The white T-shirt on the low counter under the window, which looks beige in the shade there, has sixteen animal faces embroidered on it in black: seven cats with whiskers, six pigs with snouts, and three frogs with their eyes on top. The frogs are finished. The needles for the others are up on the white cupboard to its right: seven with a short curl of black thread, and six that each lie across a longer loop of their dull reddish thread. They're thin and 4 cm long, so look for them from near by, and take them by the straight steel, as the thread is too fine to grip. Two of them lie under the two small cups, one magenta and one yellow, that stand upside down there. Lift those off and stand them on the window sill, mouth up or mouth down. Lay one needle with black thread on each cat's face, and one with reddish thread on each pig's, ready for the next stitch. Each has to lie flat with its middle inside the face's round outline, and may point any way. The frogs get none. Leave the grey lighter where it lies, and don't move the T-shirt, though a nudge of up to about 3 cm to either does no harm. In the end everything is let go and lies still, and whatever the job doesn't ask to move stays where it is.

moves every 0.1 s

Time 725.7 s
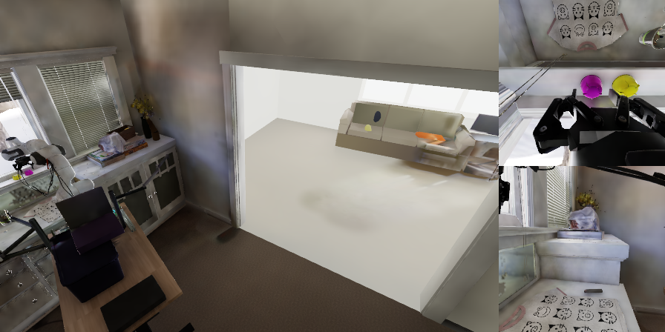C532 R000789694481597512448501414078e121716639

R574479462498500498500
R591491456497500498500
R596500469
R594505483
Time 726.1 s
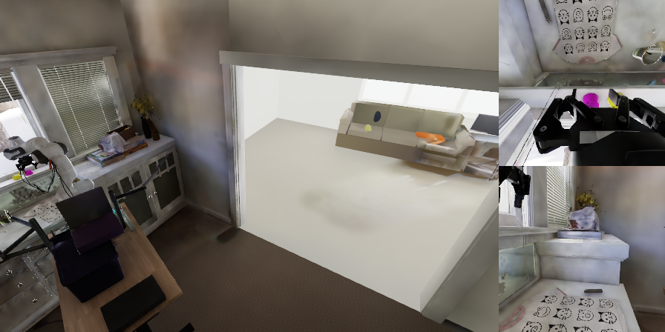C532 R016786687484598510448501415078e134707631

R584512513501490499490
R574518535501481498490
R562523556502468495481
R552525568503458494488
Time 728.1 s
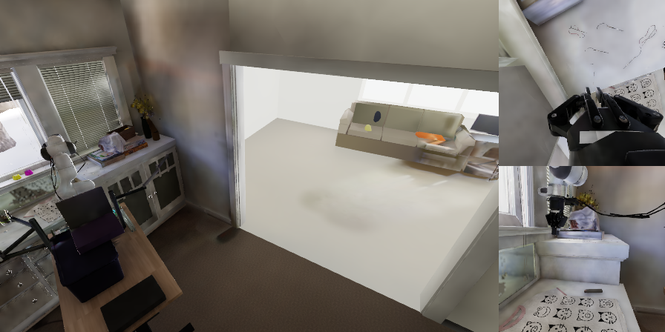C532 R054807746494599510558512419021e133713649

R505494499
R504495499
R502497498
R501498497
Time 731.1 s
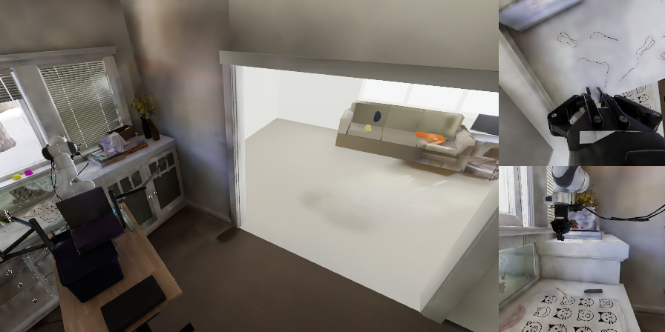C532 R061815746497600505558506419021e133715652

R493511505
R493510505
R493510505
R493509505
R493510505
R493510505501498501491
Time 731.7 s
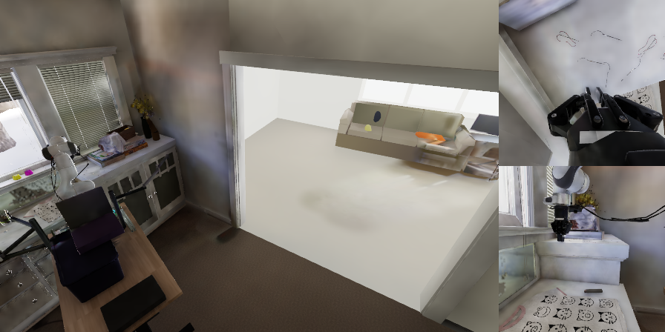C532 R061816746497600505558506419020e133715652

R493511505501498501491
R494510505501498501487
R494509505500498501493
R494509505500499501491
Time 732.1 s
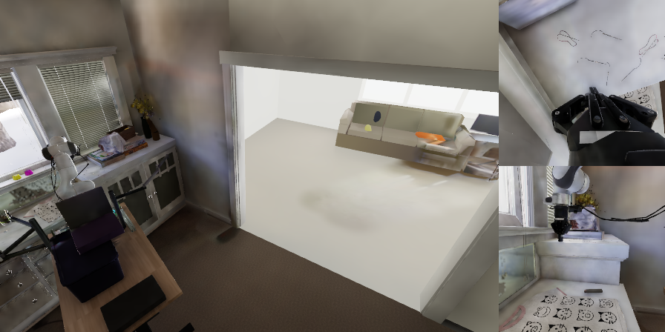C532 R061816746497600505559506419004e133715652

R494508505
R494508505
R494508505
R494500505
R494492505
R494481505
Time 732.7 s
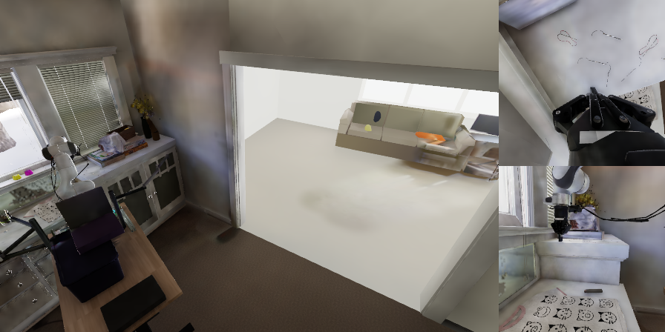C532 R061816746497600506559506419000e133715652

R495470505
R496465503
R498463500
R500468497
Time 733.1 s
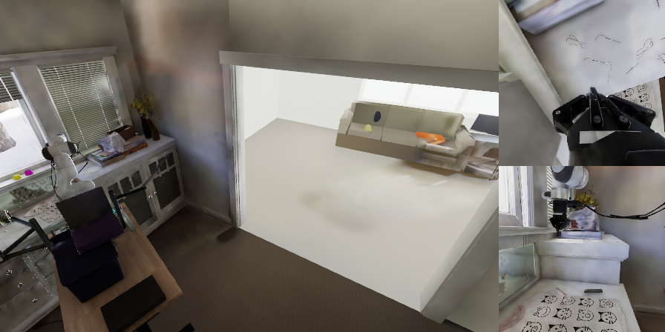C532 R059809748496600507559508419000e134714651

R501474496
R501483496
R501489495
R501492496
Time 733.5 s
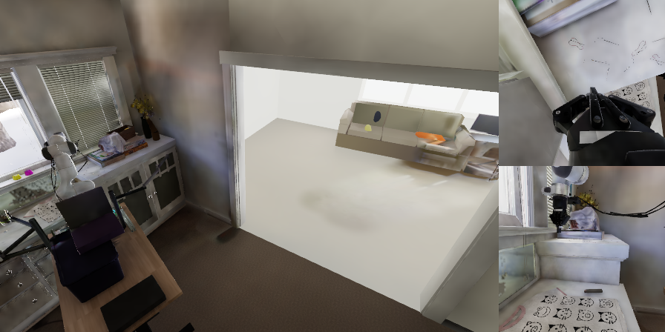C532 R059805749496600507559508419000e134714651

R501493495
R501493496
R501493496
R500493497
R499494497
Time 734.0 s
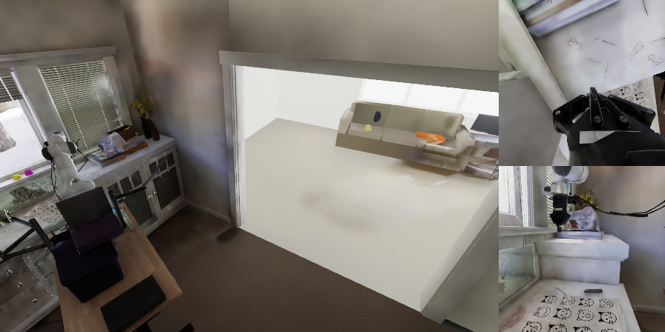C532 R060804748496600506559507420000e134714651

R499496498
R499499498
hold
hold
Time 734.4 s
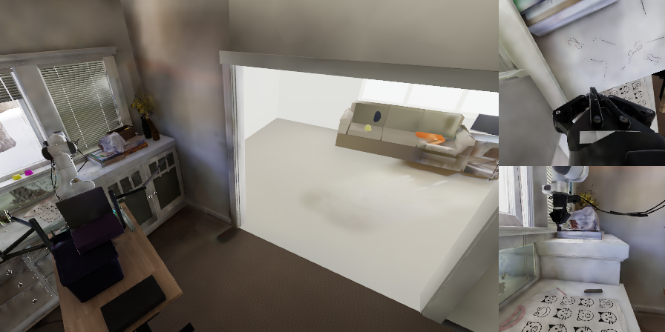C532 R060803747496600505559506420000e134714650

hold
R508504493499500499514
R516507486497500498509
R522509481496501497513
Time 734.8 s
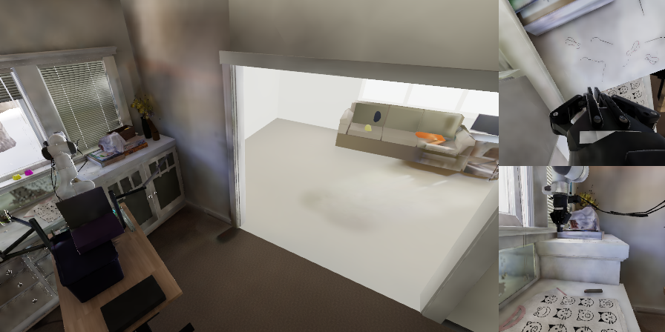C532 R061804746497600503559504420012e135713650

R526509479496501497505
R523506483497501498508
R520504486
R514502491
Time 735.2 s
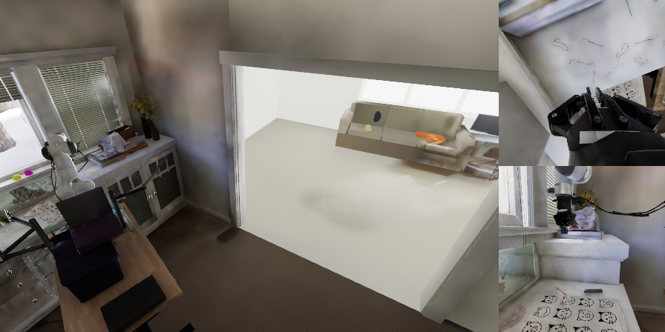C532 R066806742500600500559500419020e137712648

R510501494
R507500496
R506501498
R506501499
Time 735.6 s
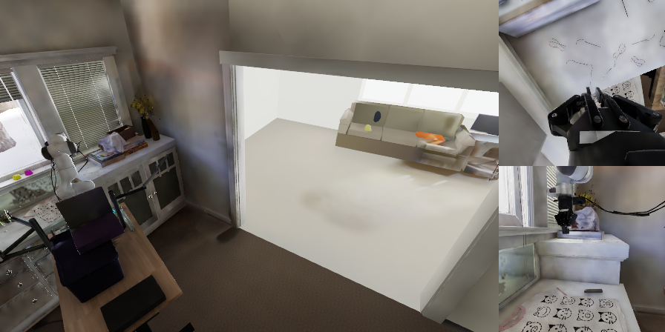C532 R067806740500600500559500419020e137711647

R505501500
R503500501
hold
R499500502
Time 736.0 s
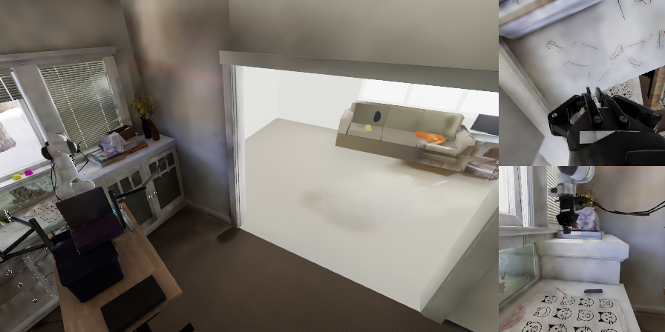C532 R069806740500600499559499419020e138711647

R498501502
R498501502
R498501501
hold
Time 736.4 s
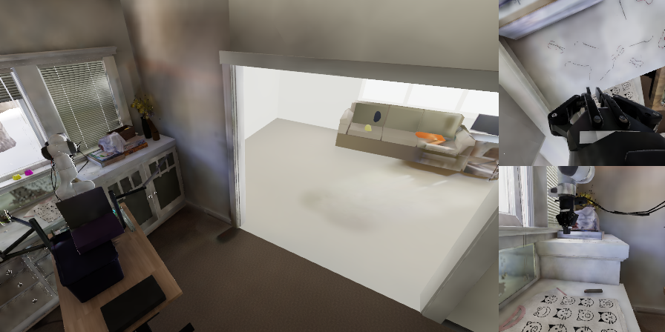C532 R068806740500600500559500419020e138711647

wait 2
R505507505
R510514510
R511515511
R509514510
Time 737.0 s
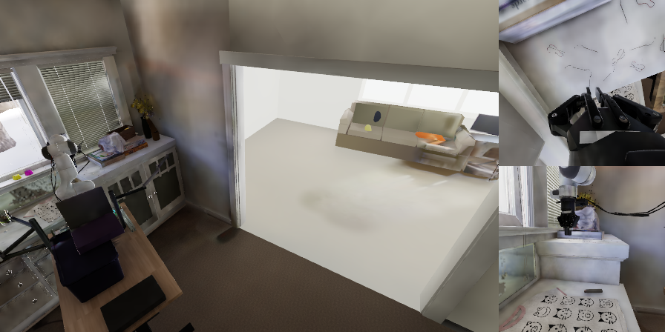C532 R070808742500600501559501419020e138711647

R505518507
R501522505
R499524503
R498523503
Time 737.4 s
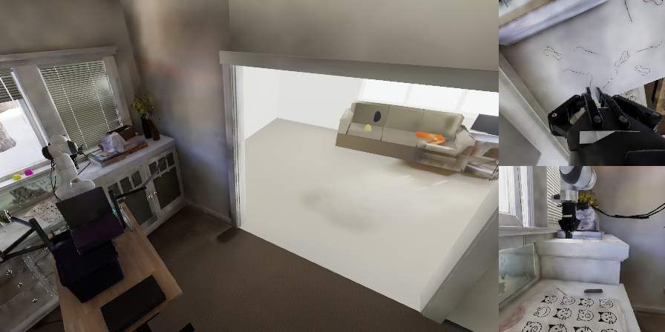C532 R072813743500600501559501419020e138711648

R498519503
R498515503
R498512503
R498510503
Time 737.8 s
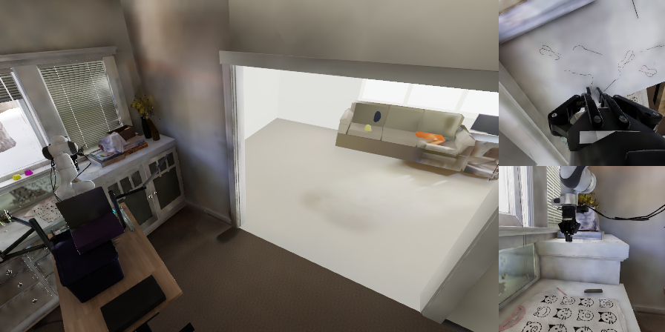C532 R072817743500600501559501419020e137712649

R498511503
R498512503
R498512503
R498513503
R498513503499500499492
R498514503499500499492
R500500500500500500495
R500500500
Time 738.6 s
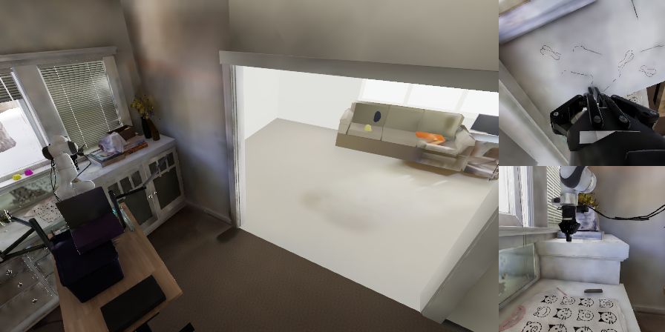C532 R072816743499600501559501419012e137712649

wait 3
R499501501
R499503502499501499500
R499504502
R499506502
R499508502
R499509502
R499508503499501499493
R499509503499501499493
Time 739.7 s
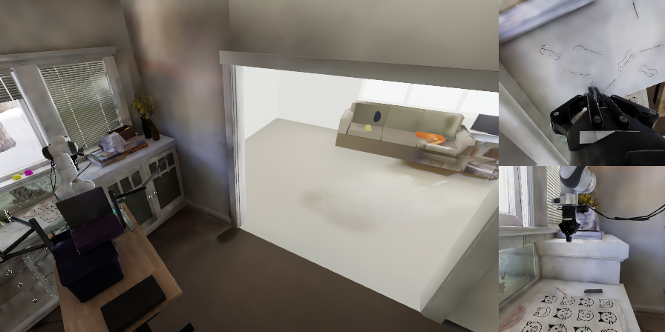C532 R072817743500600500559501419007e137712649

R499509503499501499490
R499508503499501499495
R499508503
R499508503
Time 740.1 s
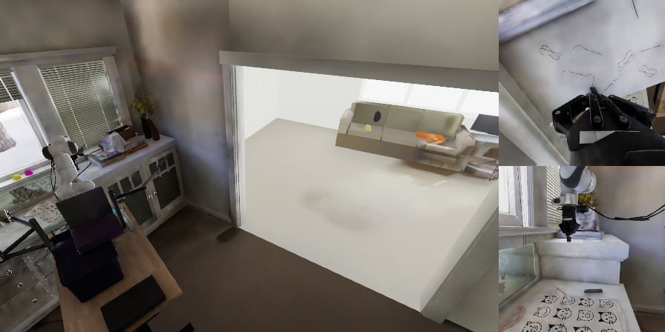C532 R072817743500600500558501419002e137712649

R499500503
R499492503
R499481502
R499470501
R500463500
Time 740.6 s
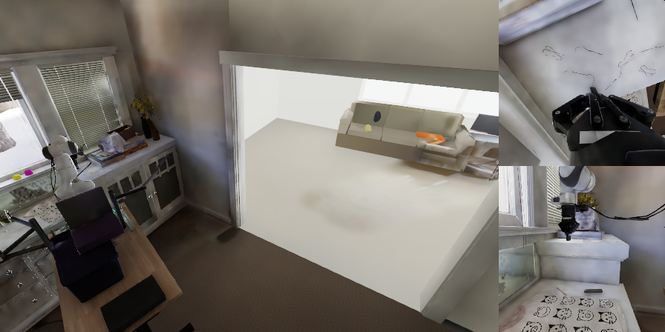C532 R071814744500600500558500419002e137712649

R500460499
R501464497
R502469495
R503477495
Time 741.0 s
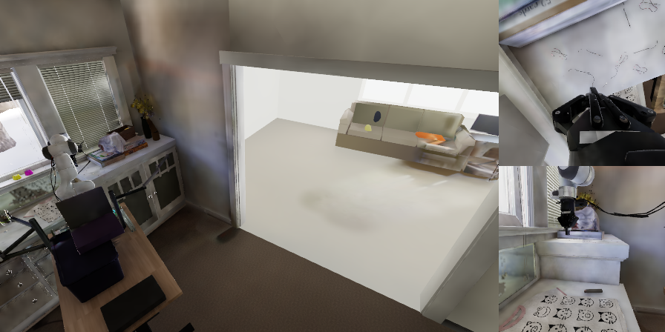C532 R070808745500600500558501419002e138712649

R503483494
R503486494
R503487494
R503487494
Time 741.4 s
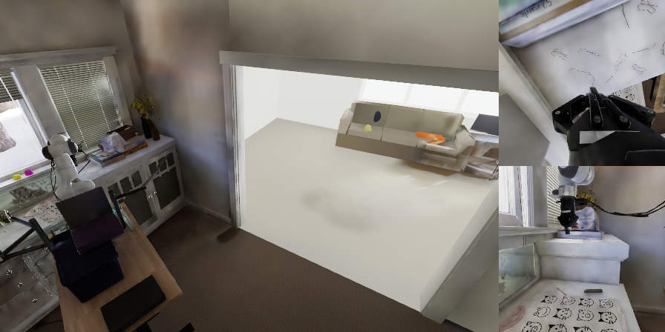C532 R071807745500600500558500419002e138712648

R503487494
R503488495
R502491496
R501495498
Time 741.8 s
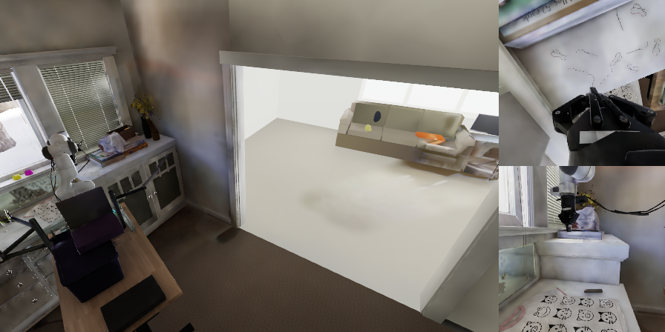C532 R071803744500600500558499418002e138711648

hold
R500502500
R500503500
R499503500
R499503500
R500503500
R500503500
R500503501
R500502501
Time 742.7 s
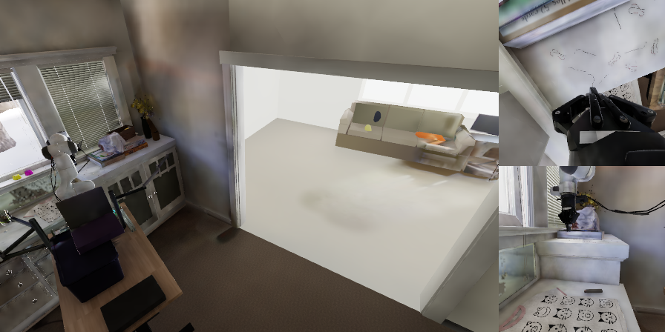C532 R071803743500600499558499418002e139711647

R500501502
hold
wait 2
R494500494501504500498
R488499486501508500498
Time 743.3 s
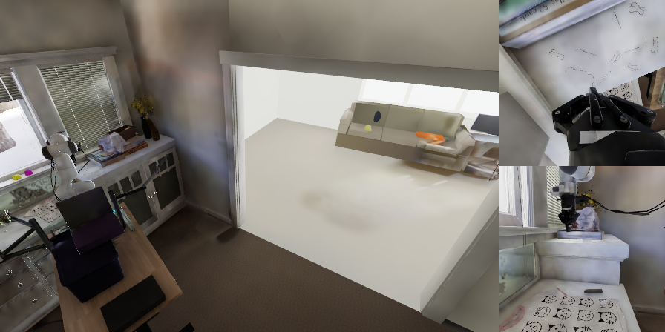C532 R071804742501600499556499417002e138711647

R476502470501519500498
R467503457502528500498
R462512447502539500498
R462520444502547500498
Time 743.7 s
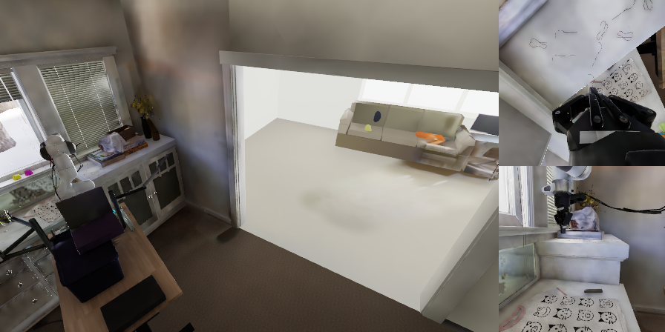C532 R060806731501600498529498404002e136710645

R468533448503554500498
R474544455503558499498
R481555463502560499498
R484561468502561500498
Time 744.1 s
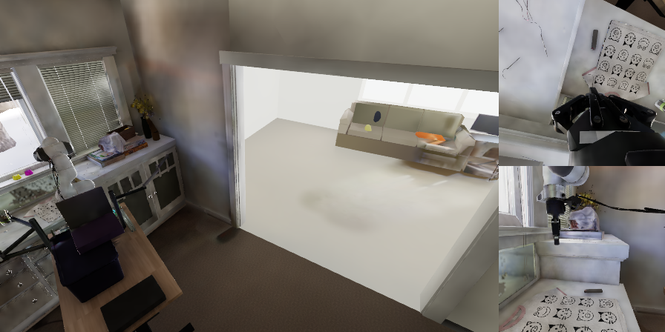C532 R051817717501600499479499402002e134710642

R484566473502559500498
R483568475502556500498
R483568476502550499498
R482568477502544499498
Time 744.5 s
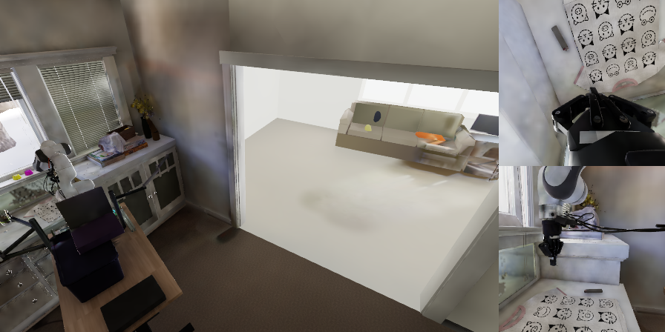C532 R045839706501600499425500434002e126714644

R484568481502530500498
R487568485502518500498
R492559493501509500498
R497550499501505500498
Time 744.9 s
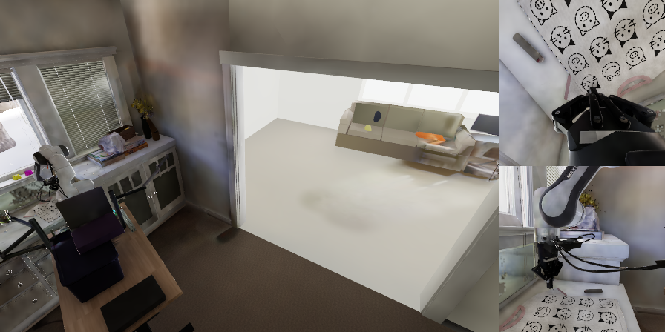C532 R041857700501600499414500449002e118720647

R499536504
R499525506
R498515506
R498510506
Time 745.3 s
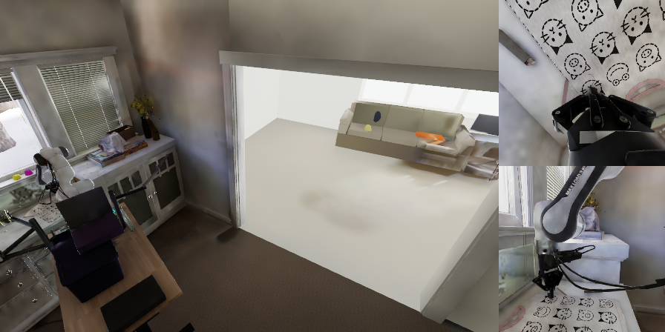C532 R041867699501600499413500451002e114725650

R498505506
R498503506
R499501506
R499501506
R499501506
R499501505
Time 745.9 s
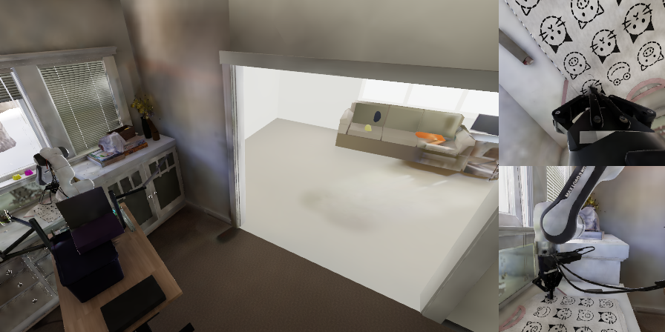C532 R041868700501600499413500451002e113725650

R499501504
R499501502
hold
hold
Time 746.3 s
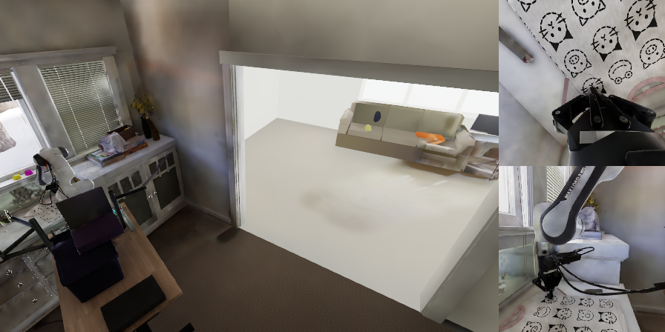C532 R041868701501600500413501451002e113726650

hold
hold
hold
R500499500500500500518
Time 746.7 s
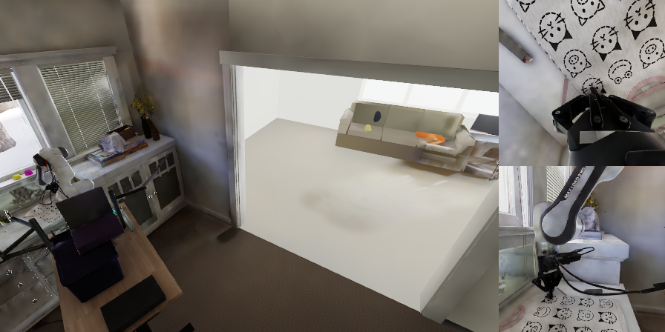C532 R041868701501600500412501452003e113726650

R500498500500499500518
R501488500500500500515
R501478500500500500505
R507458502
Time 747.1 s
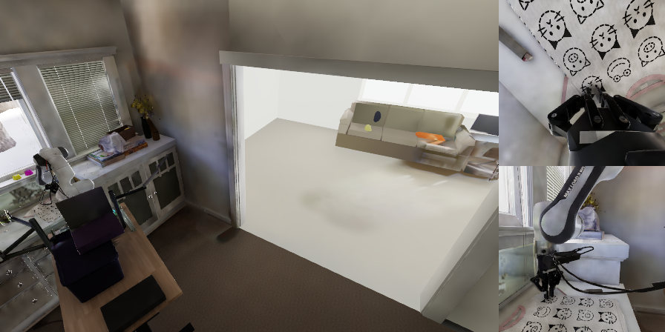C532 R040866702500600501412500452020e114725649

R514440503500501499500
R529421506499502498500
R542410508498503498500
R553406510498503498500
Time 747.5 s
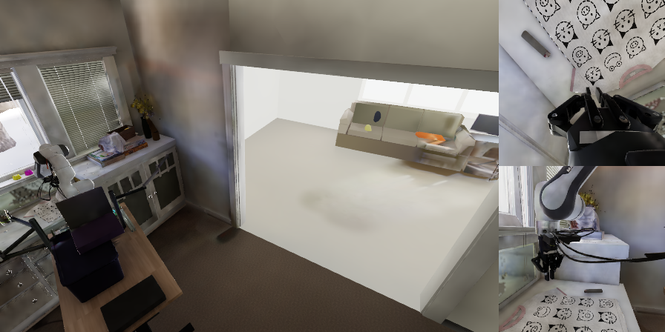C532 R041851706500600502411501454020e120719646

R560407509498503499500
R563410508498503499500
R562412507498503499500
R568421510498503499500
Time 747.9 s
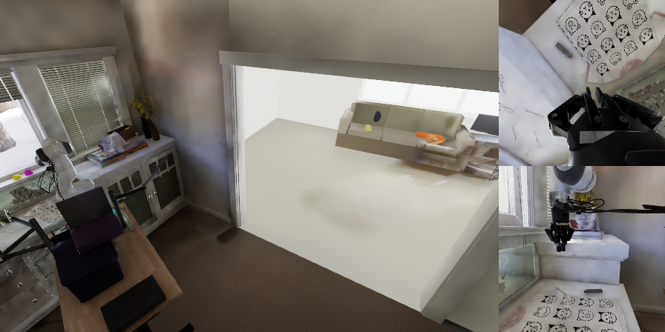C532 R057820714500600502408501460020e137708638

R573430513498502499500
R582451519498502498500
R589469523498502498500
R583488521
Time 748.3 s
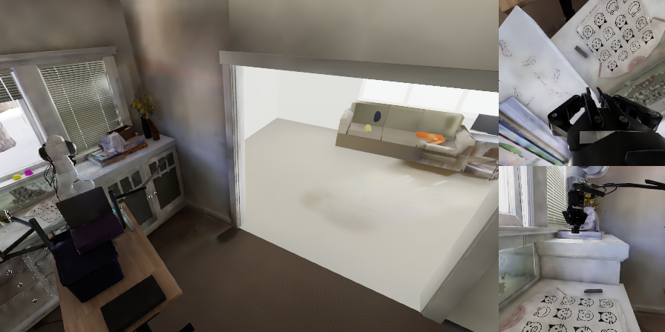C532 R077804724499600501406499465020e148704632

R575500517
R557505509499499497500
R542505503499498497500
R529502499500497498500
